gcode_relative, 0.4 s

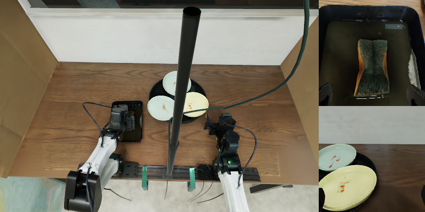R 244 -238 171, 99 4 -12, 4 -100 1, 96. L 254 234 90, 70 0 -71, 4 -100 3, 75. Camera -196 32 959, 53 2 -85, 3 -100 0

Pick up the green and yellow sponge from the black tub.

T2 G91 G1 X1.6 Y-1.4 Z-5.5 A0.3 B2.9 C-0.4 S74.3
